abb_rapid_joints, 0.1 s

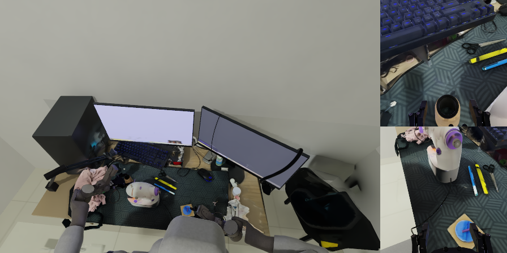R joints 42 64 -90 -129 44 11 -4, 274 12 103, 31 81 -49, 93 -36 0, 69. L joints 8 57 -6 -79 -30 10 -54, 464 414 80, 63 -55 -55, -66 -75 0, 70. Camera -45 16 1168, 68 3 -73, 8 -100 3
T_ROB_R: MoveAbsJ [42.3,63.7,-90.0,-128.6,43.9,11.4,-3.9], vmax, fine, tool0;
T_ROB_R: g_MoveTo 68.8;
T_ROB_L: MoveAbsJ [8.2,56.5,-6.4,-79.5,-29.8,10.4,-54.1], vmax, fine, tool0;
T_ROB_L: g_MoveTo 70.2;

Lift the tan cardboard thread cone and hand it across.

T_ROB_R: g_MoveTo 70.2;
T_ROB_L: MoveAbsJ [7.9,56.4,-6.3,-79.4,-29.9,10.6,-53.9], vmax, fine, tool0;
